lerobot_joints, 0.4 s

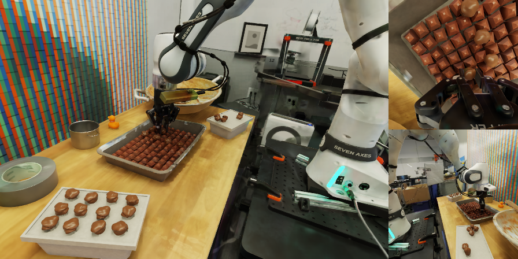R joints 5 32 -3 -118 4 150 25, 587 23 39, 0 1 -100, 43 90 1, 23. Camera 194 665 417, 34 -83 -44, -90 -42 11
{"j1.pos": 5.4, "j2.pos": 32.1, "j3.pos": -3.1, "j4.pos": -118.1, "j5.pos": 4.1, "j6.pos": 150.5, "j7.pos": 25.2, "grip.pos": 28}

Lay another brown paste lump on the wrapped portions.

{"j1.pos": 6.0, "j2.pos": 32.0, "j3.pos": -3.5, "j4.pos": -118.3, "j5.pos": 3.5, "j6.pos": 150.4, "j7.pos": 25.8, "grip.pos": 42}
